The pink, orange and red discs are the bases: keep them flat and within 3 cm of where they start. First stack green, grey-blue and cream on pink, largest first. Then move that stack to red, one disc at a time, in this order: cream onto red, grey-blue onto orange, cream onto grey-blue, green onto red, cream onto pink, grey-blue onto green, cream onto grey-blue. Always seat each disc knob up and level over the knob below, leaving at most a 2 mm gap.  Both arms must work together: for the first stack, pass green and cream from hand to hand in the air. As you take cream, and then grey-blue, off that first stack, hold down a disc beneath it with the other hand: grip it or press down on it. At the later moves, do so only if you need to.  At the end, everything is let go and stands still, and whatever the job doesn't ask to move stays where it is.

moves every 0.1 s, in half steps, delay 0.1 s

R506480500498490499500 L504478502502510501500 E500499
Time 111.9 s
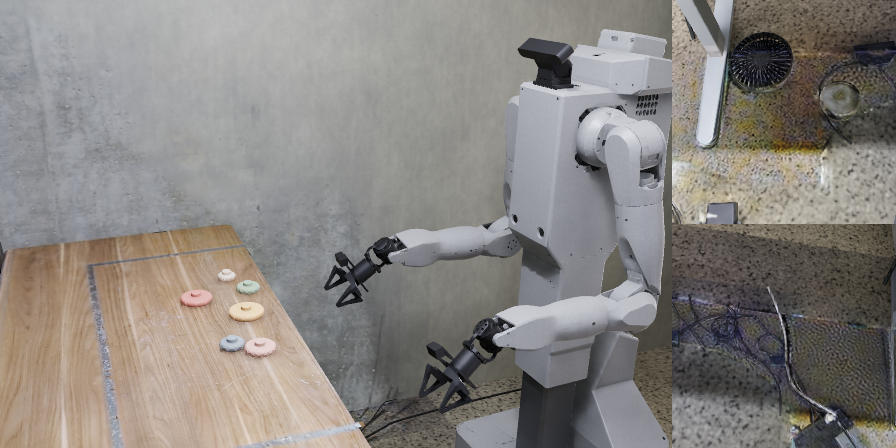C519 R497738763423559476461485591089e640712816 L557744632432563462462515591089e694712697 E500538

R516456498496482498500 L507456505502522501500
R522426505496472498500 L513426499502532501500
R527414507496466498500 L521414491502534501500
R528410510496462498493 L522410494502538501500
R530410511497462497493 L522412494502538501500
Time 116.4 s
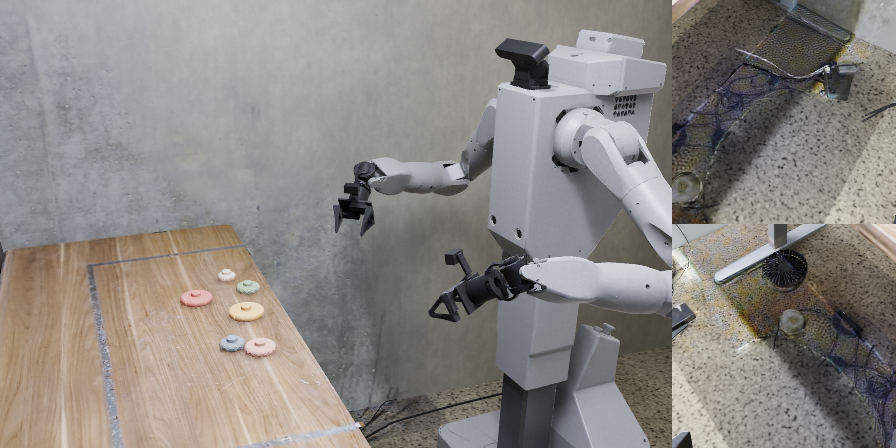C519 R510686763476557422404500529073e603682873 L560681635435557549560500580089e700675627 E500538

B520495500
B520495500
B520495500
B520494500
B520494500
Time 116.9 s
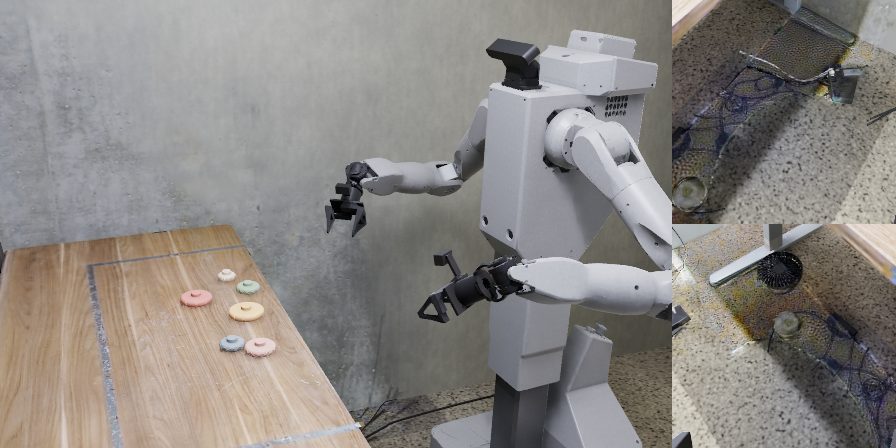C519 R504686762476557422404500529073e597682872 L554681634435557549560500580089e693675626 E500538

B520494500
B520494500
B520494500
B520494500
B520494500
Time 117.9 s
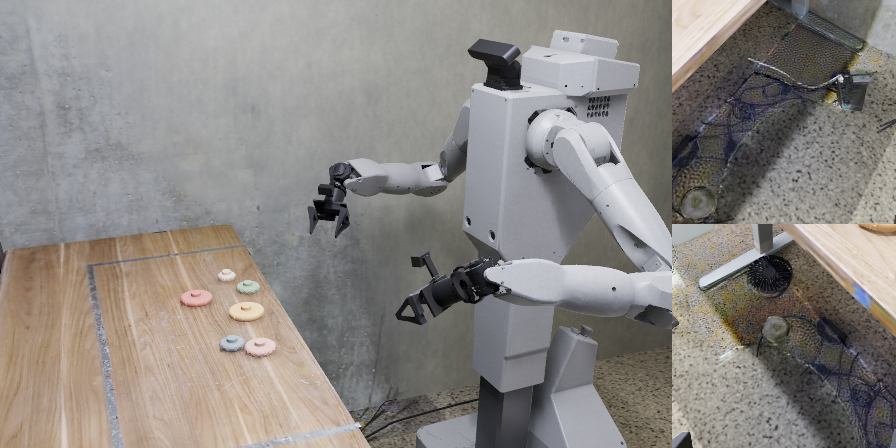C519 R491686760476557422404500529073e584682870 L541681632435557549560500580089e681675624 E500538

B520494500
B520495500
B520495500
B520495500
B520494500
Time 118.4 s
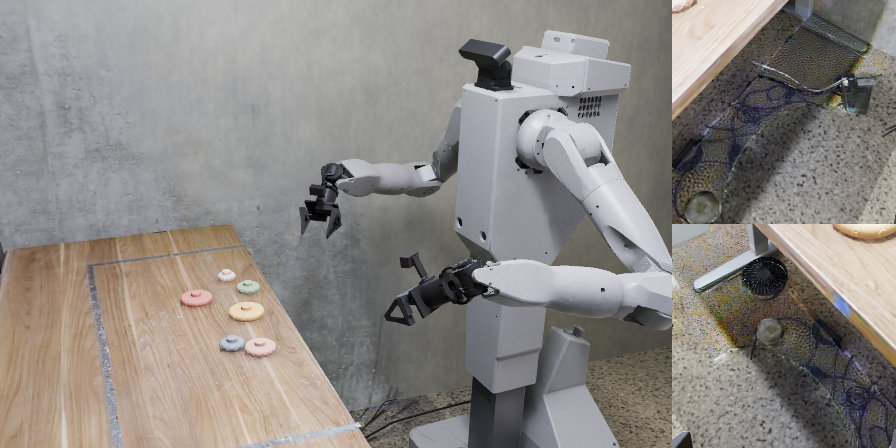C519 R485686758476557422404500529073e578682869 L535681631435557549560500580089e675675623 E500538

B520494500
B520494500
B520494500
B520494500
B520494500
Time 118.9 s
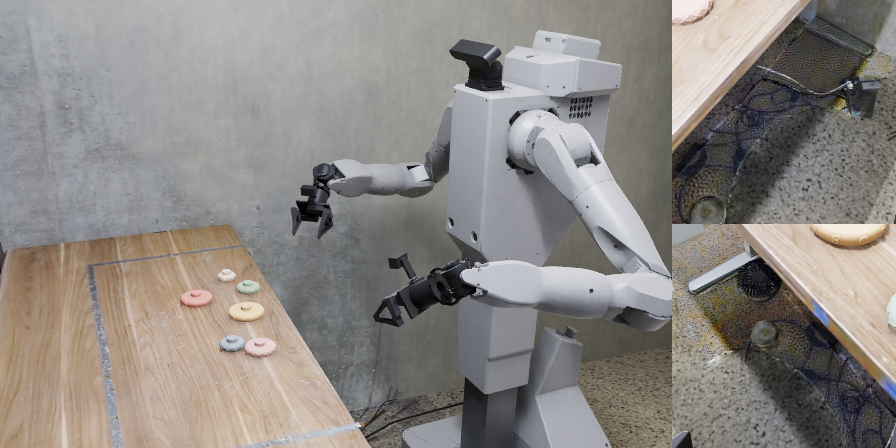C519 R479686757476557422404500529073e572682868 L529681630435557549560500580089e669675622 E500538

B520494500
B520494500
B520494500
B520494500
B520494500
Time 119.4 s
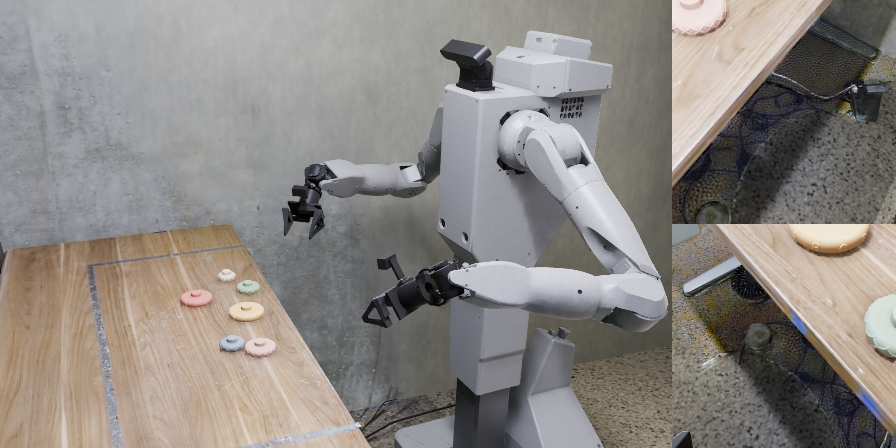C519 R473686756476557422404500529073e566682867 L523681629435557549560500580089e662675621 E500538

B520494500
B520494500
B520494500
B520495500
B520495500
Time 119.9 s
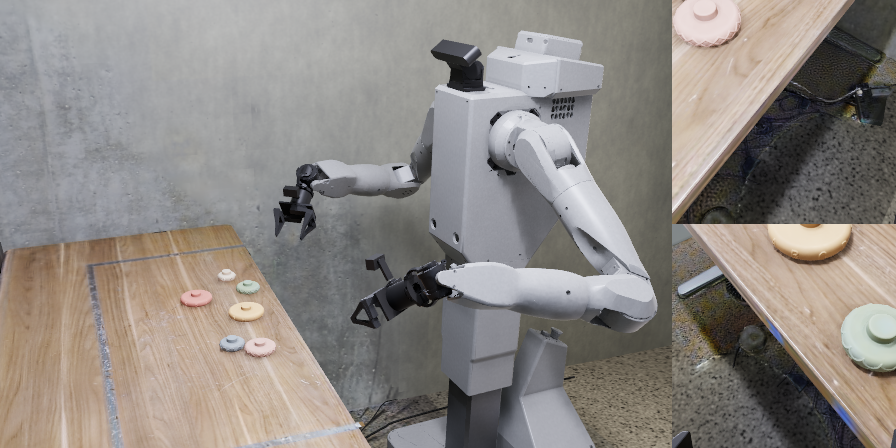C519 R466686755476557422404500529073e559682866 L516681628435557549560500580089e656675620 E500538

B520495500
B520494500
B520494500
B520494500
B520494500
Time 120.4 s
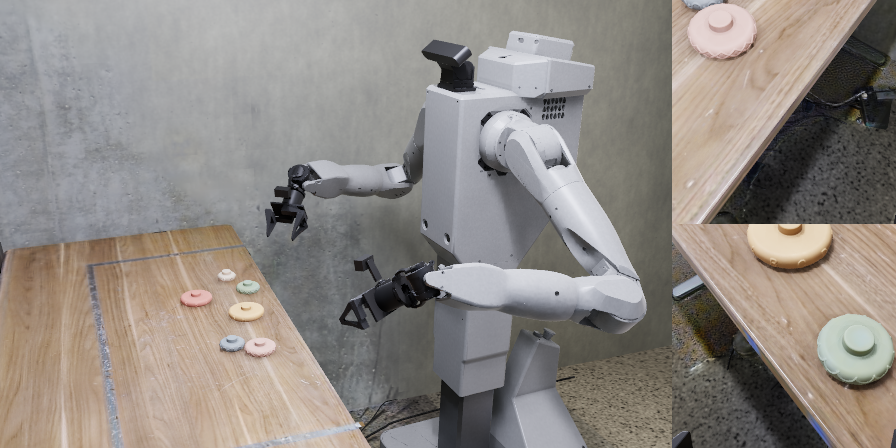C519 R460686754476557422404500529073e553682865 L510681627435557549560500580089e650675619 E500538

B520494500
B520494500
B520494500
B520494500
B520494500
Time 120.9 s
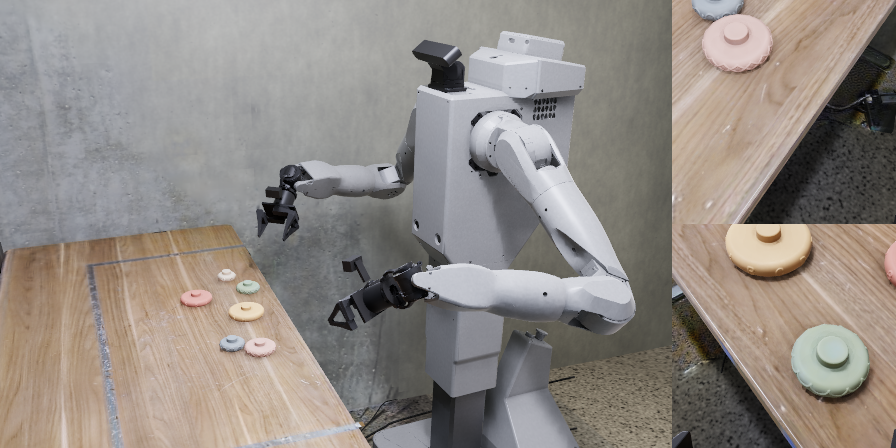C519 R454686753476557422404500529073e547682864 L504681626435557549560500580089e644675618 E500538

B520494500
B519494500
B519494500
B519495500
B520495500
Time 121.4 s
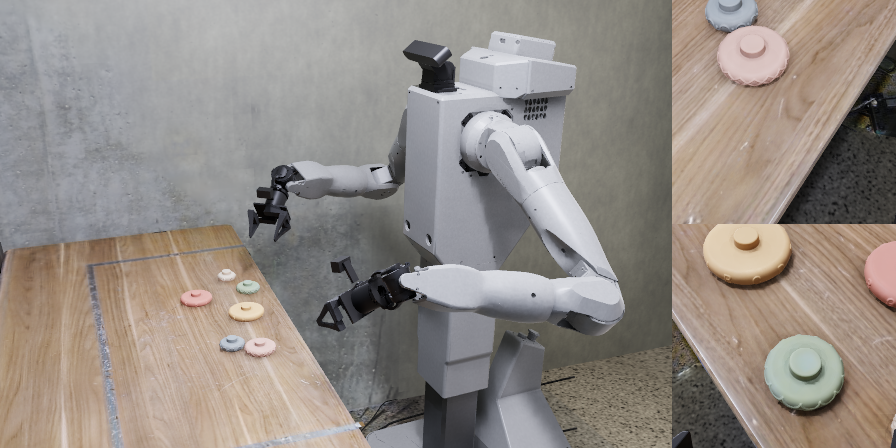C519 R448686752476557422404500529073e541682863 L498681625435557549560500580089e638675617 E500538

B520495500
B520494500
B520494500
B520494500
B520494500
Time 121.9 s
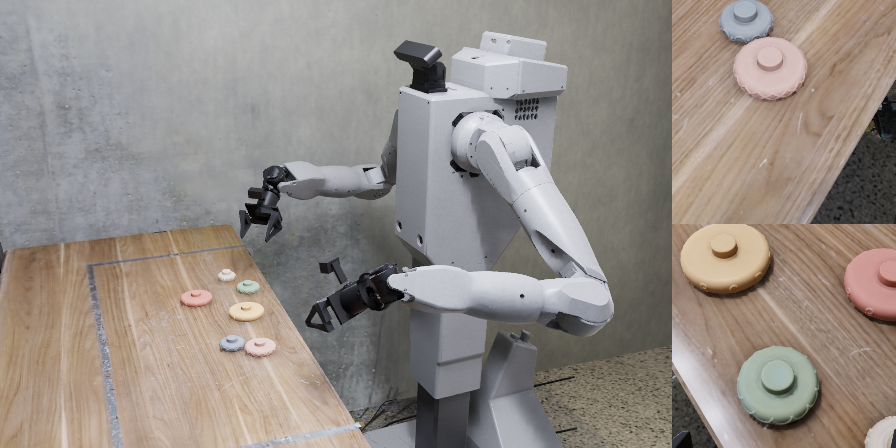C519 R442686751476557422404500529073e535682862 L492681624435557549560500580089e631675616 E500538

B520494500
B520494500
B520494500
B520494500
B520494500
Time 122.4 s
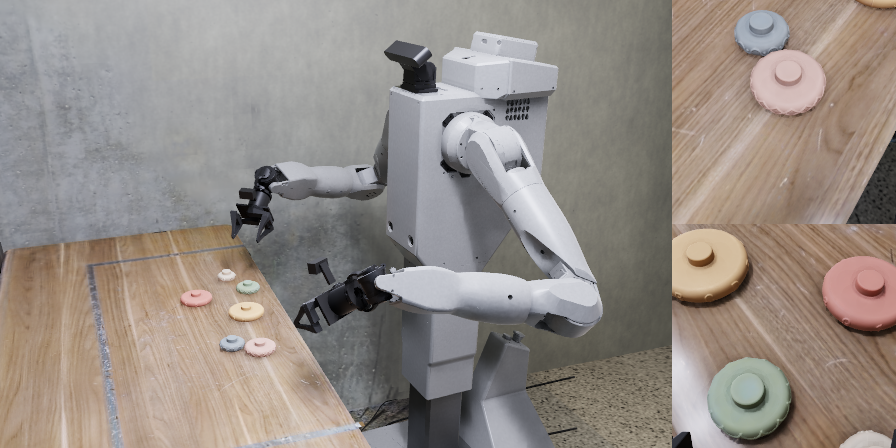C519 R435686750476557422404500529073e529682861 L485681623435557549560500580089e625675615 E500538

B515495500
B510497500
B506498500
hold
hold
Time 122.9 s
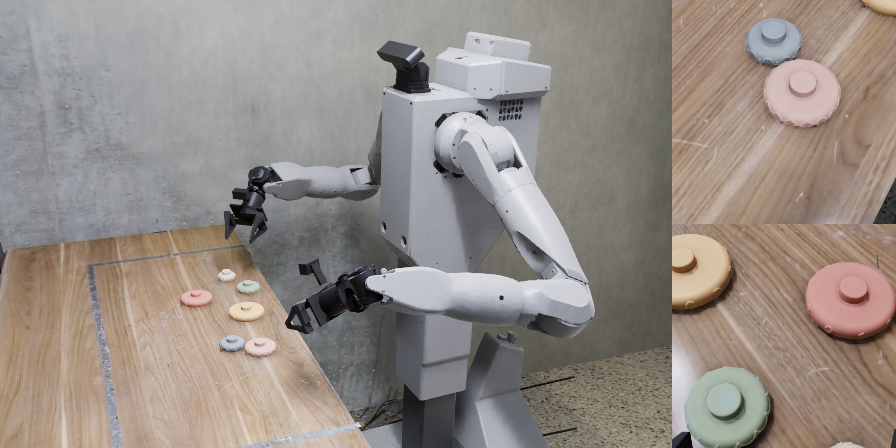C519 R431686749476557422404500529073e525682860 L481681622435557549560500580089e621674614 E500538

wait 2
R510516498500496500500 L484504506502510501500
R519530495499490502500 L470510514502520501500
R534554492502482501481 L458510513499524502500
R523544497503488499481 L466496499498516504500
R520542500503490499490 L465494500498516504500
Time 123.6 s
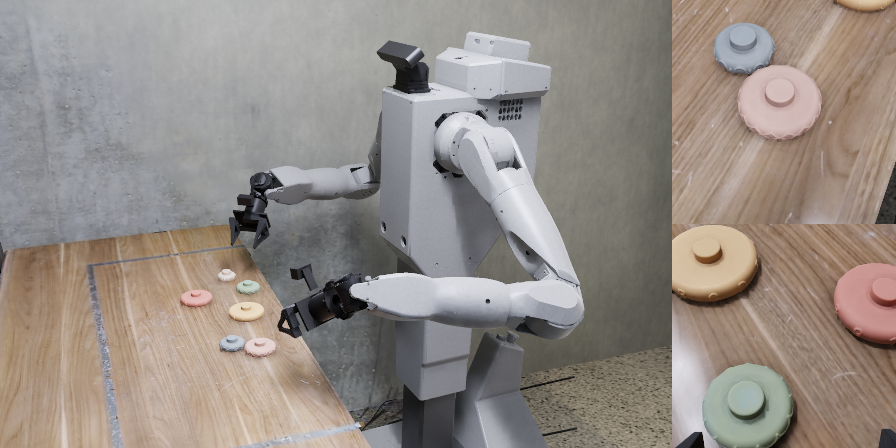C519 R436691747482556420402499522058e525681861 L477685626442557558570498571089e614674611 E500538

R516528498502490501500e496486514 L472500504499514502500
R516536494503488499496e491486511 L472514510499516502500
R513540495503488499495 L475510509501516503500
R509532493500490500500 L476512510499516502500
R507524494500492500500 L477508508499512502500
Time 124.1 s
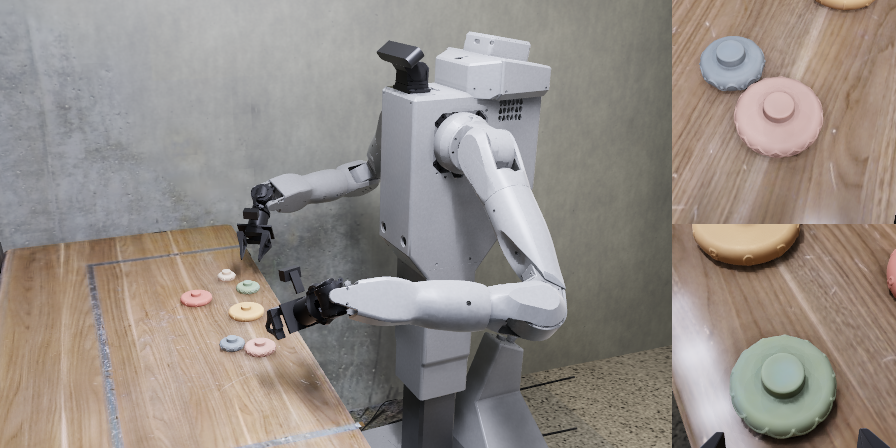C519 R440701746490558419401500513048e525679863 L472688628450557565579499561089e605674609 E500538

R502510496 L486502503499508502500
R497510497 L490504502
R496510494 L494510504
R498514490 L494516508
R498512490 L493516510
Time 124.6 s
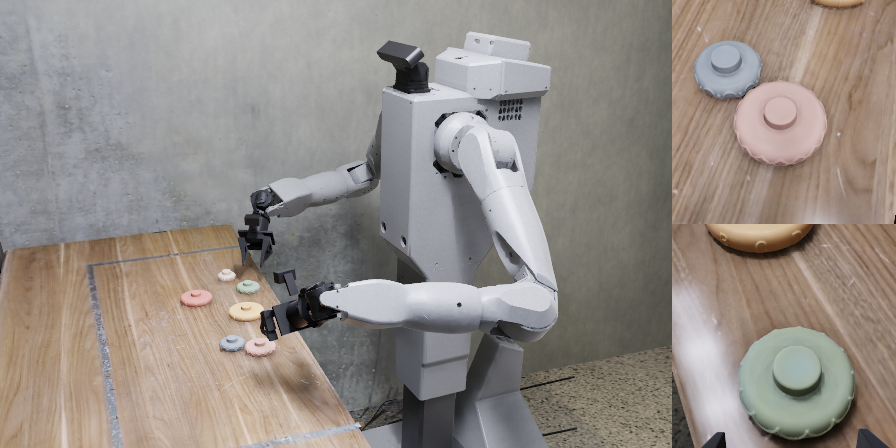C519 R441704745492558419400500510048e525679863 L469689629453557567582500557089e601674609 E500538

R497512492 L494514508
R497512492 L494512504
R497506497 L497506503
R497500497 L497504501
hold
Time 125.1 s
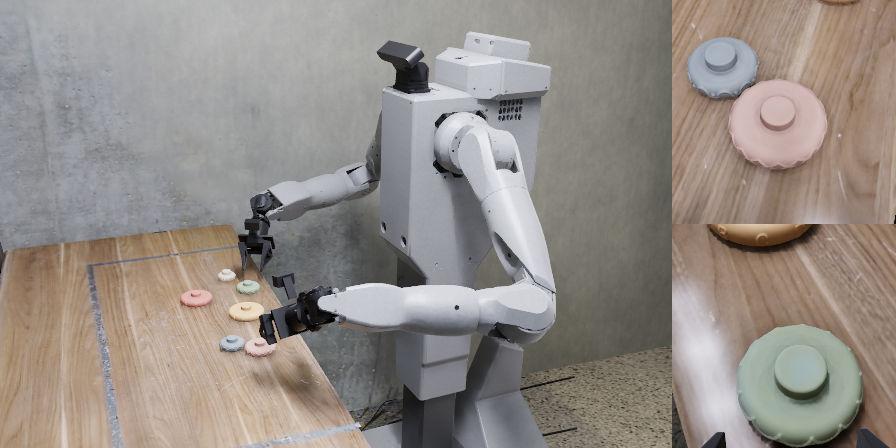C519 R441707743492558419400500509048e524681861 L469692630454557568582500557089e600675610 E500538

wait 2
R494506482499500502495
R491514466499500502495
R489518454500500500493
R486516455
R486514466
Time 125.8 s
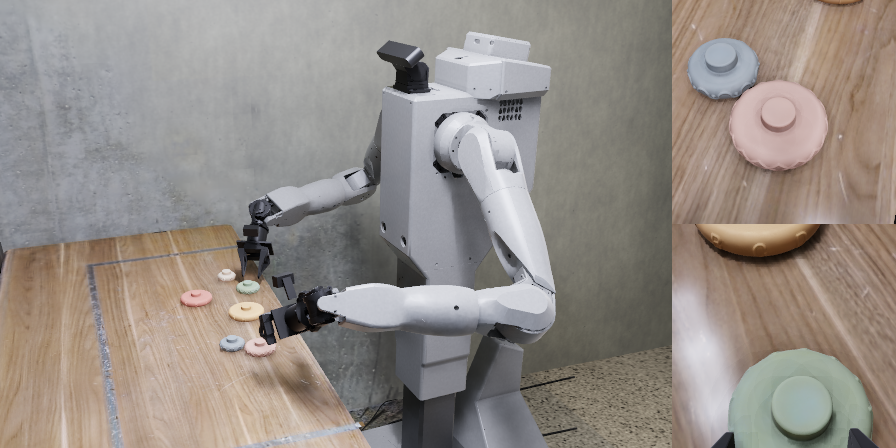C519 R440710737492558419400500509040e522684857 L468692630453557568582500557089e600676610 E500538

R490514476
R497512488
R499510493
R497506497500500500495
R498504499500500500495
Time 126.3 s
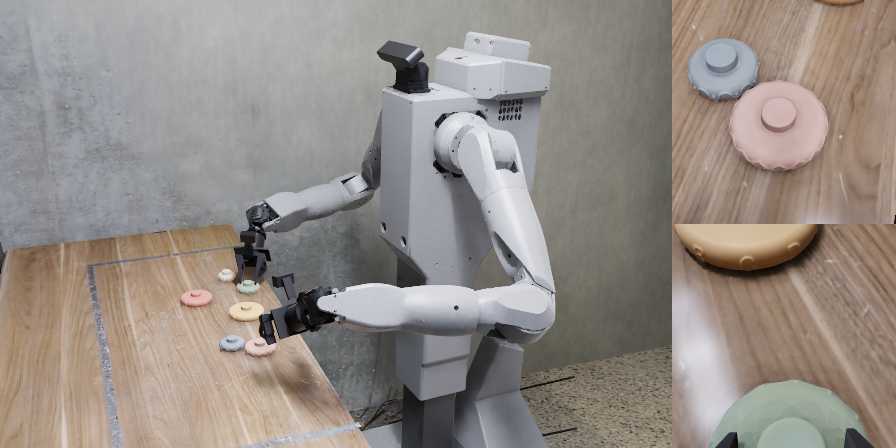C519 R439712733492558419400500509038e521687853 L468692630453557568582500557089e600676610 E500538

R497502501500500500492
R499502502500500500492
R499502502500500500492
R499504502500500500492
R500504500500500500492
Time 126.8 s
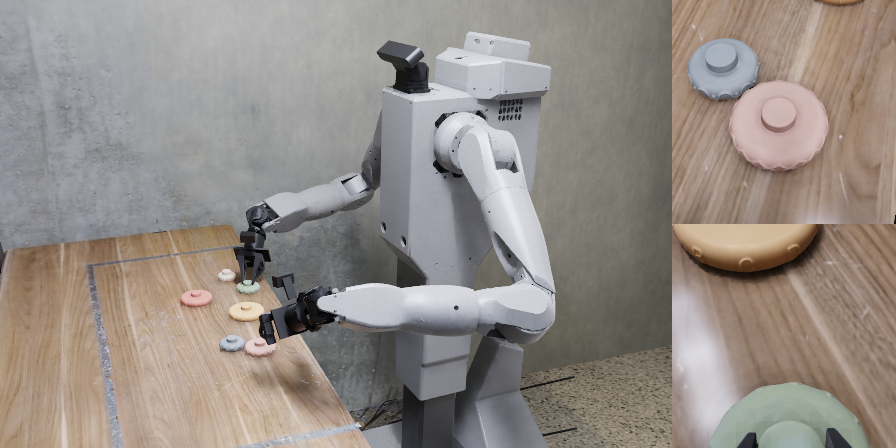C519 R439712733492558419400499509024e520687853 L468692630453557568582500557089e600676610 E500538

R500502500500500500492
R499502502500500500492
R499502502500500500495
R500502500500500500495
R500480500500500500506
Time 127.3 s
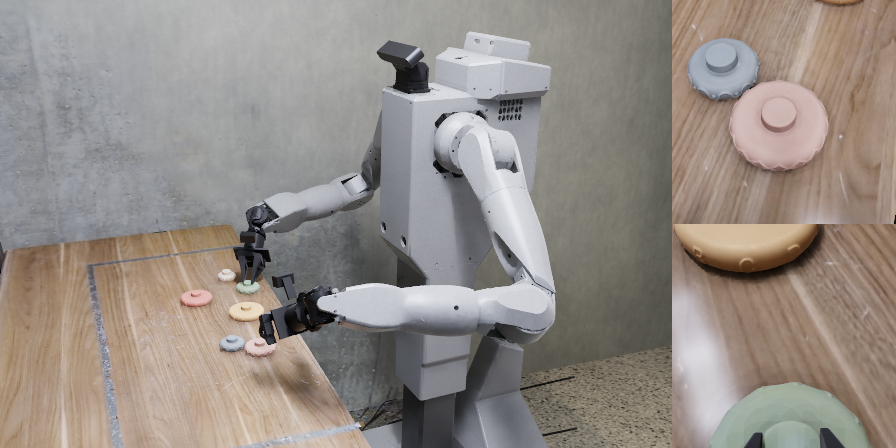C519 R439712733492557418400499509021e520687853 L468692630453557568582500557089e600676610 E500538

R498458499500498500500
R506440476500490500500
R509424454499482502500
R507436431498482504500
R509458423497484503500
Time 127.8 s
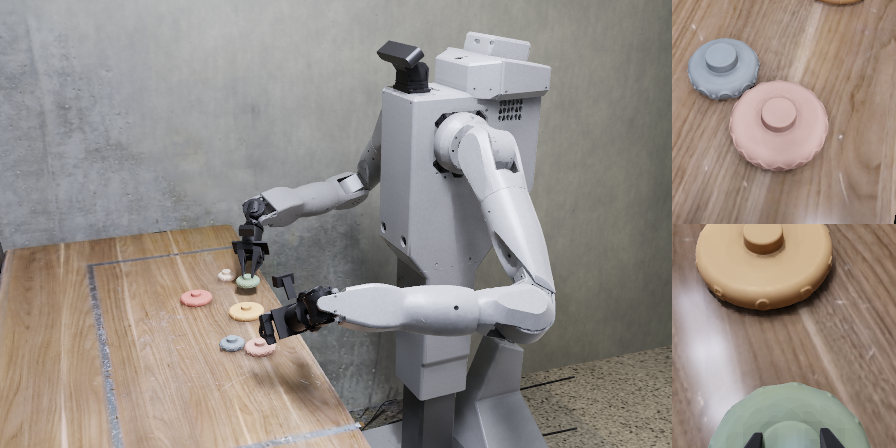C519 R440705728498559419400500503021e515686850 L468692630453557568582500557089e600676610 E500538

R512476425497484501500
R516480422498484499500
R509478423499484502500
R507472422497484503500
R507472422497484501500
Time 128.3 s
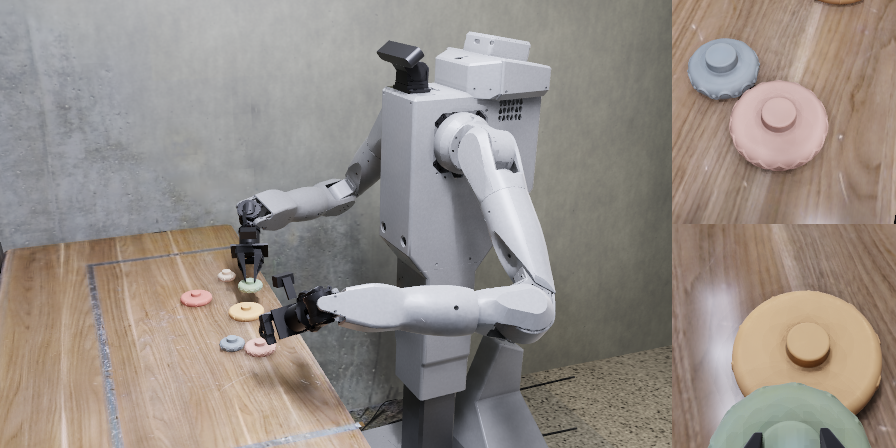C519 R444701710509559420401500489021e504688839 L468692630453557568582500557089e600676610 E500538

R511478422497484501500
R511478422497484501500
R511476422497484501500
R512476420497484501500
R511476422496484500500
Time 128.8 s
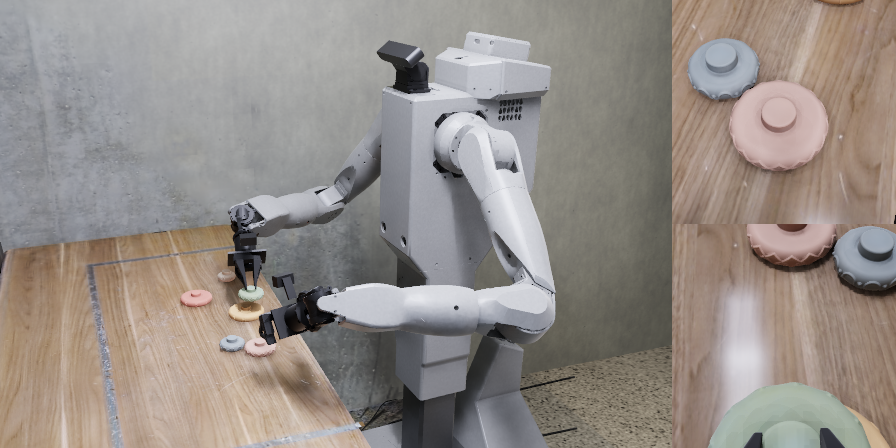C519 R446699693519559422403500477021e494690824 L468692630453557568582500557089e600676610 E500538

R513476423496484500500
R512478420497484501500
R514478421497484501500
R514474421497484501500
R514476421497484501500
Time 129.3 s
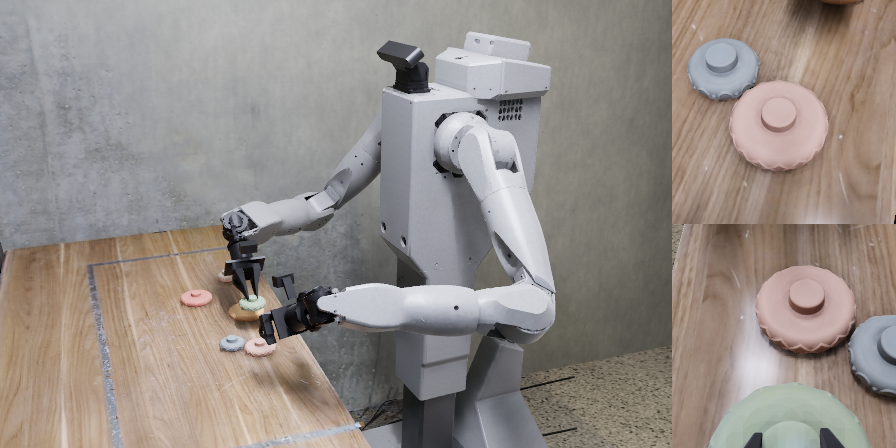C519 R450697675529558424407500464021e487689807 L468692630453557568582500557089e600676610 E500538

R513478423497484501500
R516478422497482501500
R520480422497482501500
R520480422497484501500
R528482429498486499500
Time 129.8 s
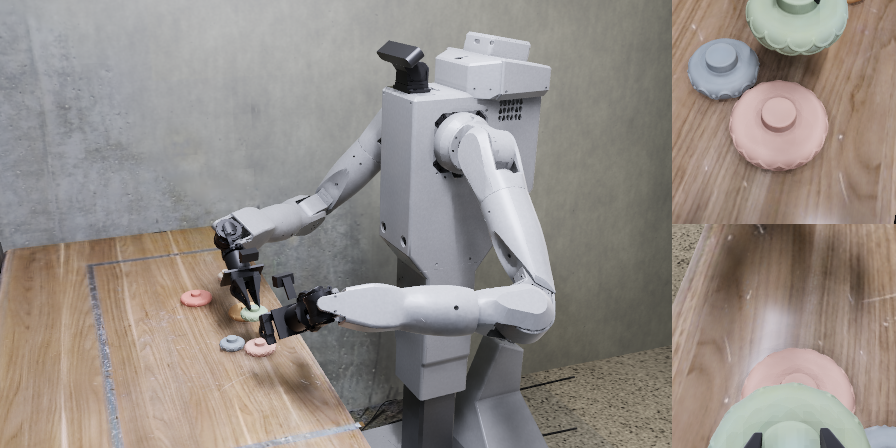C519 R453695657539558429412500452021e481686790 L468692630453557568582500557089e600676610 E500538

R529488441498486499500
R527492453498488499500
R522494464498490499500
R516492472498494499500
R514492478
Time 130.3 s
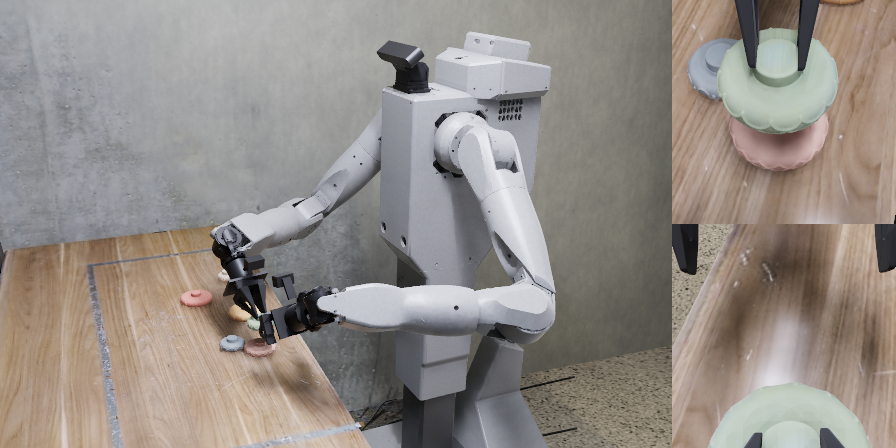C519 R458694645545558432417500445021e479684778 L468692630453557568582500557089e600676610 E500538

R514494482
R513496484
R513496486
R511496485
R511496485
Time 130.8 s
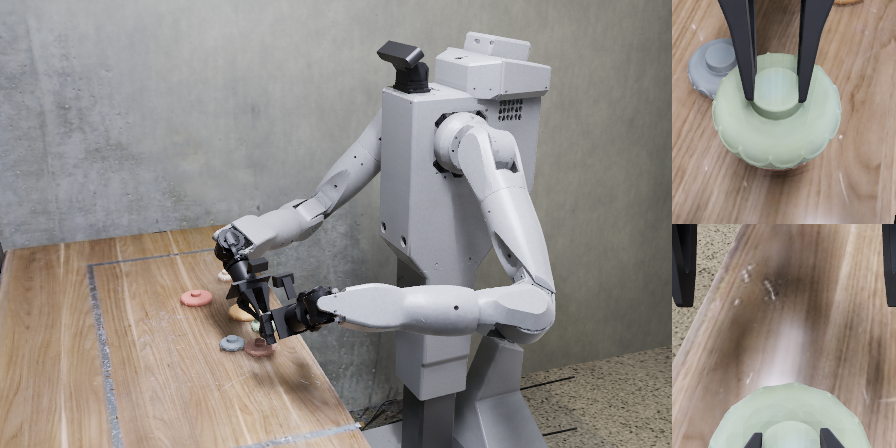C519 R461694641546558432417500444021e480684775 L468692630453557568582500557089e600676610 E500538

R510496487
R508494492
R504494495
R501494498
R501494498
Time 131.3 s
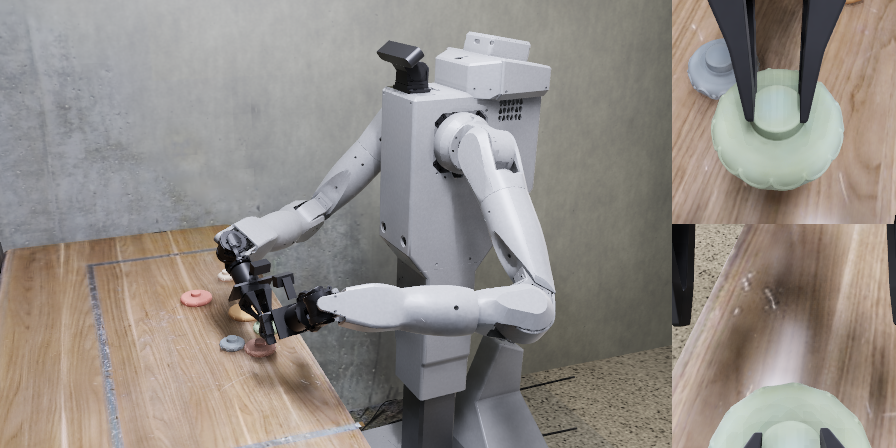C519 R462695640546557432417500444021e481684773 L468692630453557568582500557089e600676610 E500538

R501494498
R501494498
R503494499
R503498499
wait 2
L490508513
L483514525
L475520539
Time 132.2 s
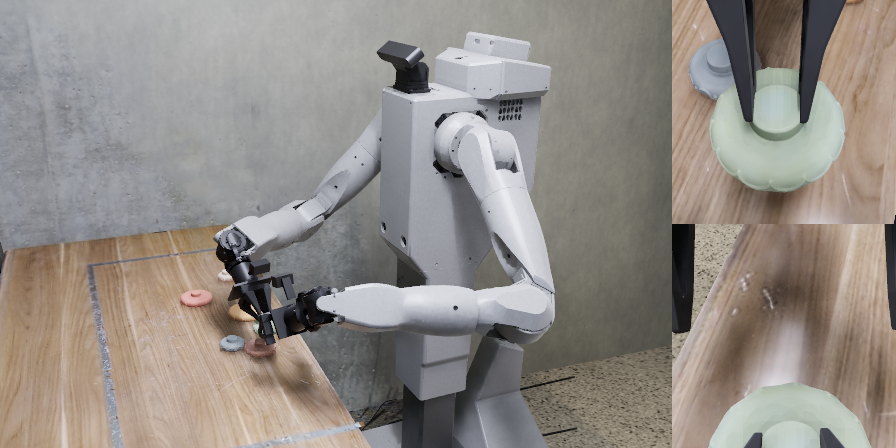C519 R462694640546558432417500444021e480684773 L467693631453557567582501557089e599676611 E500538

L471522544
L470518540
L473512534
L482506523
L487504516
